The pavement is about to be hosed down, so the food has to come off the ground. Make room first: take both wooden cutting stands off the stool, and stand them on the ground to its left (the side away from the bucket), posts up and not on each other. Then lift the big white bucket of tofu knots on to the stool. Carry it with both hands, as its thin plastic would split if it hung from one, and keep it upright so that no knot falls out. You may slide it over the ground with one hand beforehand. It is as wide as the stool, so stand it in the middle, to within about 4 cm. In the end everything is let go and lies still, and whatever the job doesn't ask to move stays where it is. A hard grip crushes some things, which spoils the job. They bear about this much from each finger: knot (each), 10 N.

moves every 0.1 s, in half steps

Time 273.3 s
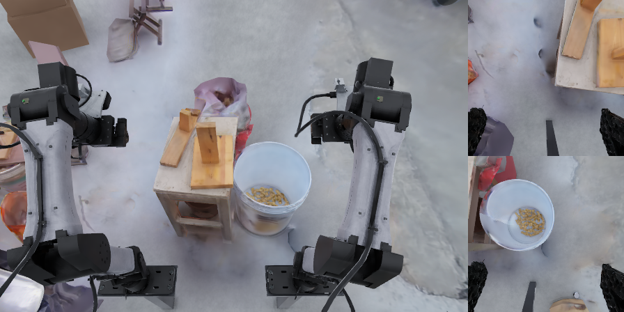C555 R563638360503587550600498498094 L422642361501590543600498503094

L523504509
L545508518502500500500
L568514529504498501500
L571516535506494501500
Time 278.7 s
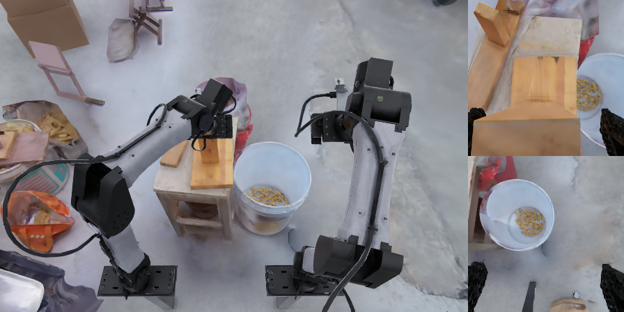C555 R563638360503587550600498498094 L482668391499583556600498505094

L488538500492504503500
L490534497492504503500
L489532495492504503500
L489530493492504503500
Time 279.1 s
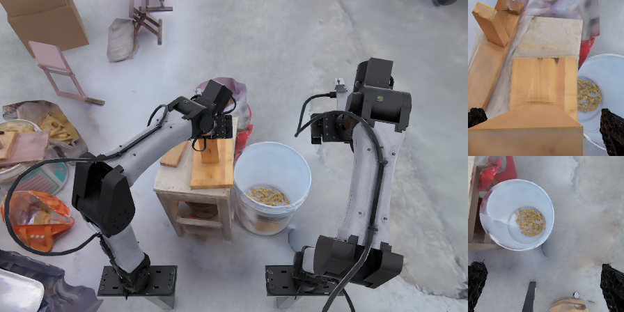C555 R563638360503587550600498498094 L482669391499583556600498505094

L489528493492504503500
L487528492490504503500
L487528492490504503500
L491524493492504503500
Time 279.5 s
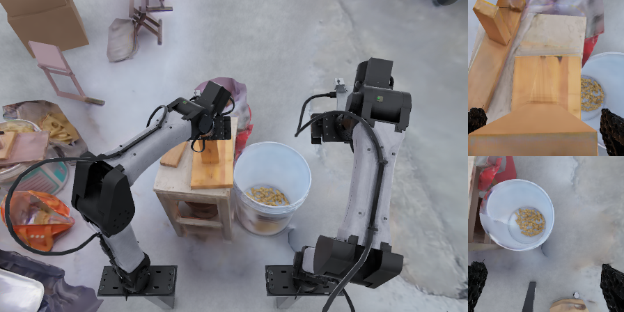C555 R563638360503587550600498498094 L481670391498583555600499505094

L497516494494504503500
L501508496
L502502498
hold
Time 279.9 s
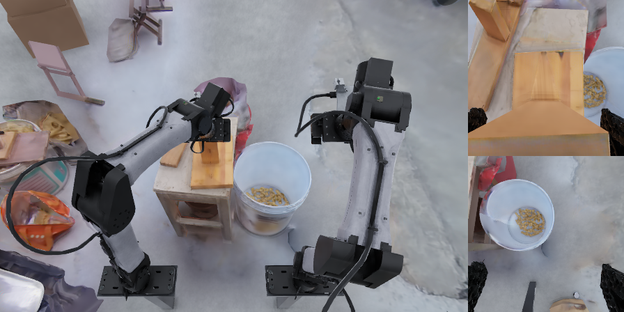C555 R563638360503587550600498498094 L481672391498585553600500504094

hold
hold
L500500498500500500460
L500500498500500500460
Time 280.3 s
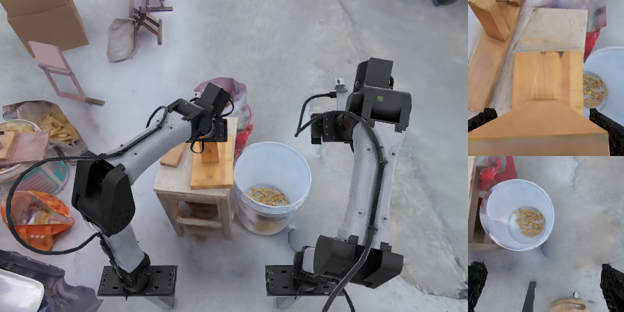C555 R563638360503587550600498498094 L481672391498585553600500504067

L500500498500500500460
L500500498500500500460
L500500498500500500460
L502500498500500500460
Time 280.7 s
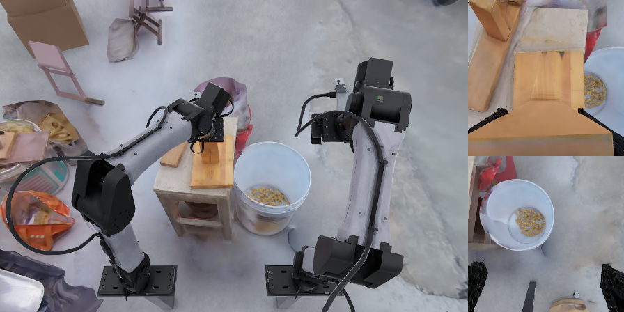C555 R563638360503587550600498498094 L481672391498585553600500504057

L500486498
L500472498
L492426487
L484380474
L485386478
L490406489510498497490
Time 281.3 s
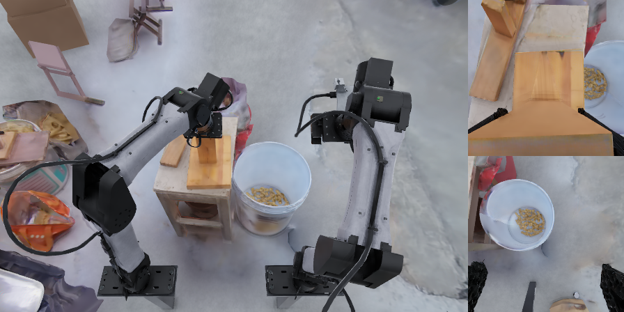C555 R563638360503587550600498498094 L480665388497587549600502503057

L494436497512498496490
L494444499512498496490
L499442504513498494490
L501438510517498492490
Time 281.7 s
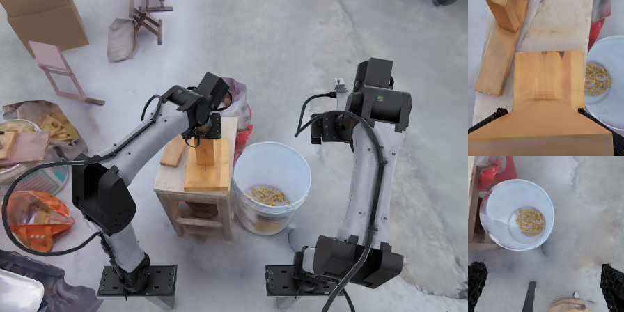C555 R563638360503587550600498498094 L478664386496588547600503503057

L502440512517498492490
L501450510515498492490
L499462504511498494490
L498472502510498497490
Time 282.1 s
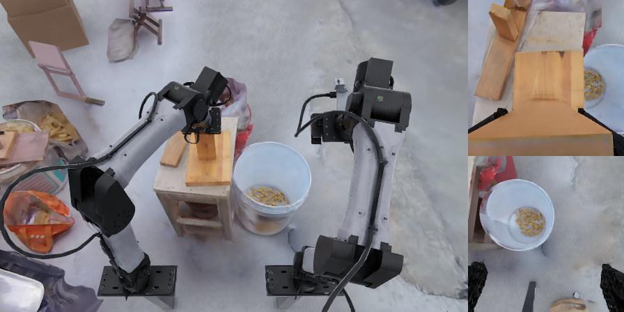C555 R563638360503587550600498498094 L479659387498586551600500503057

L498482502506498497490
L499490504
L497496504
hold
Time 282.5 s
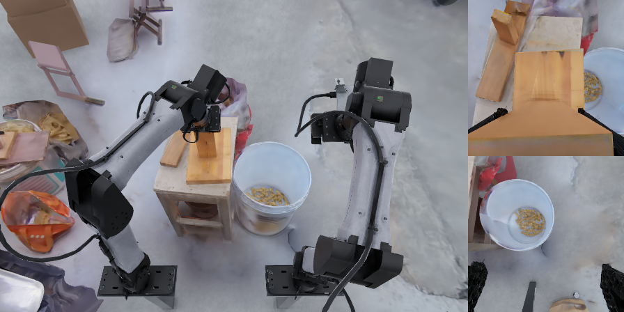C555 R563638360503587550600498498094 L479658387499585552600499503057

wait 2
L471498498
L444496491
L418494487
L407502482498500502490
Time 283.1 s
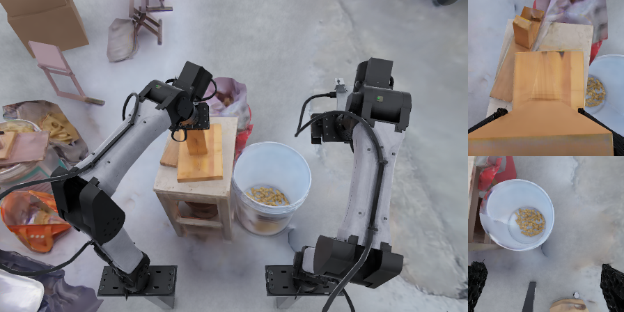C555 R563638360503587550600498498094 L469653387497584555600499508057

L415512483496506503490
L452524488492510501490
L459530493492512499490
L453528498492512497490
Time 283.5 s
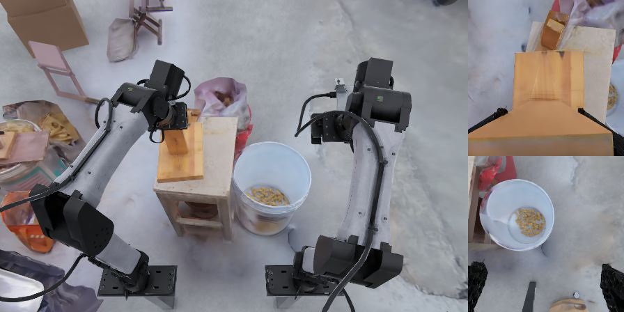C555 R563638360503587550600498498094 L456652385494583555599501510057

L439528496493512495490
L451522498496510497490
L456518502497512496490
L457520508497514494490
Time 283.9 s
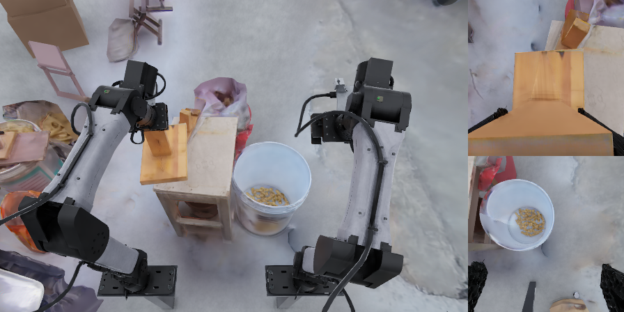C555 R563638360503587550600498498094 L443652384492584554599502513057

L445524511495514493490
L457524512497514494490
L460524515497514494490
L458522522499516494490
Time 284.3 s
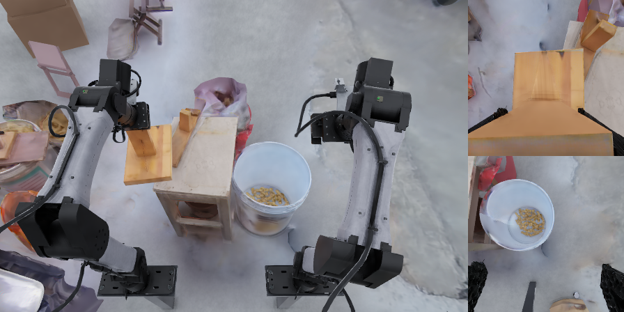C555 R563638360503587550600498498094 L431652384490585553599502514057

L449522527499516492490
L461522527499514494490
L461522538501514494490
L458522548501516492490
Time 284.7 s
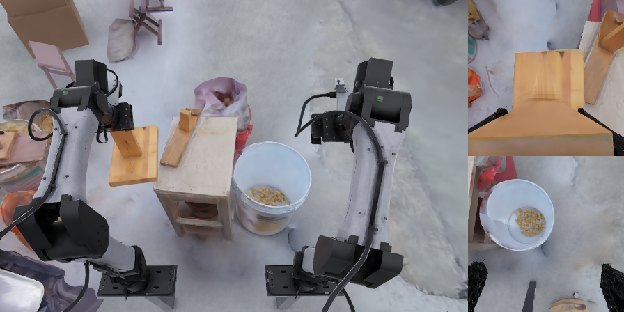C555 R563638360503587550600498498094 L420652384489585552599503516057

L447522557501516490490
L459518554503514490490
L459522554503514492490
L459528558503516490490
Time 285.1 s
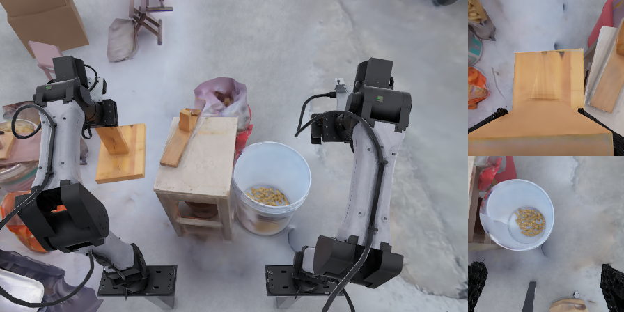C555 R563638360503587550600498498094 L409653388488585551598504517057

L450534565503516490490
L461534556503514490490
L467550555503514492490
L475562558505514489490
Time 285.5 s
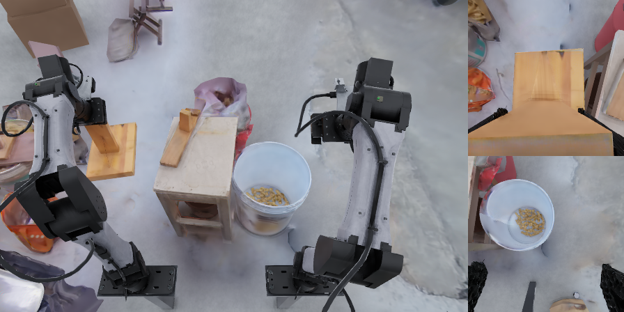C555 R563638360503587550600498498094 L399656392488586550598504518057

L468578565507514489490
L477572557507512489490
L491590552505512489490
L506608546502514488490
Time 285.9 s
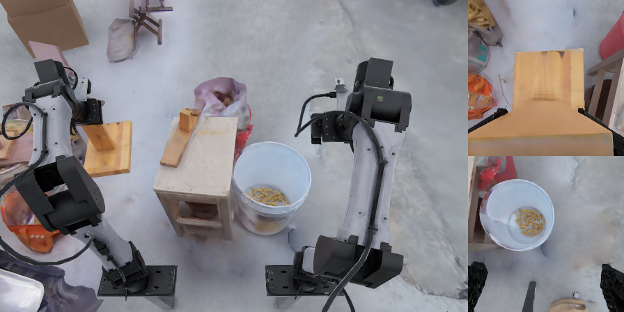C555 R563638360503587550600498498094 L394661396486584552598504518057

L512628545500514486490
L513612541500512486490
L515612540502512488490
L516610542505512489490
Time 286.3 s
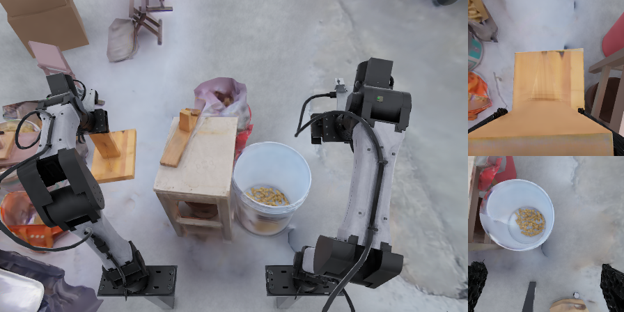C555 R563638360503587550600498498094 L393674398488585551598504518057

L518620544505510489490
L517606538502510488490
L521612534502510488490
L523614533503510490490
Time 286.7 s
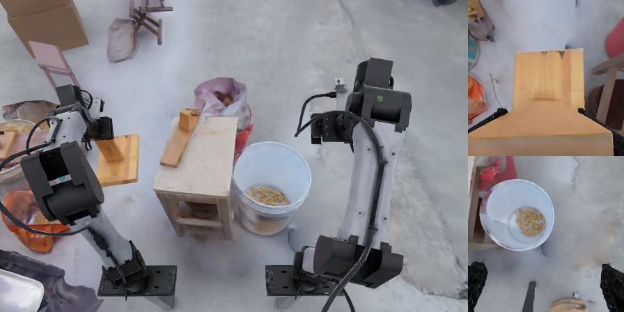C555 R563638360503587550600498498094 L392685401488585551598503518057

L525624535505510489490
L526610531503508490490
L528614527503508490490
L528614527503508490490
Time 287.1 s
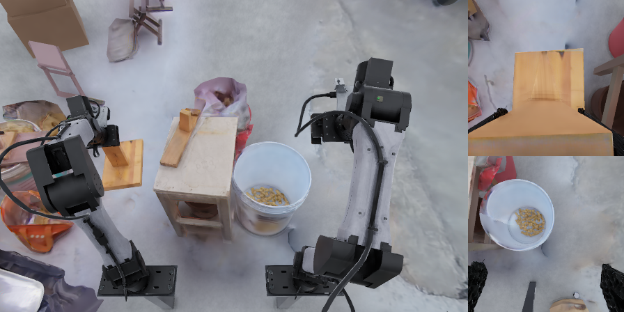C555 R563638360503587550600498498094 L393697404488585551599503517057

L524624531503506490490
L525610523500506488490
L529614518500504488490
L530616516503504490490
